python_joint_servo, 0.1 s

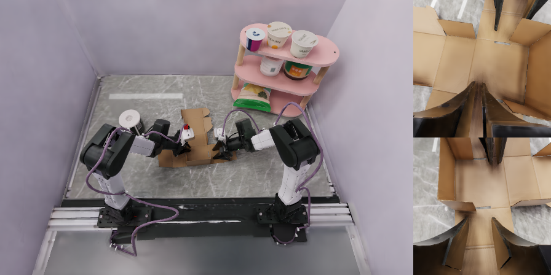R joints 23 109 42 14 -57 -49, 277 -51 21, -2 90 -44, 100 3 2, 41. L joints -25 103 38 23 41 33, 300 64 27, 23 -83 -51, -97 -25 -2, 13. Camera -187 17 949, 51 -3 -86, -2 -100 3
right.servo_j([0.400, 1.900, 0.735, 0.240, -0.987, -0.851])
right.gripper.move(0.041)
left.servo_j([-0.444, 1.805, 0.657, 0.396, 0.707, 0.571])
left.gripper.move(0.013)

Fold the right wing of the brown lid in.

right.servo_j([0.403, 1.904, 0.732, 0.213, -0.955, -0.847])
right.gripper.move(0.040)
left.servo_j([-0.434, 1.855, 0.616, 0.450, 0.769, 0.589])
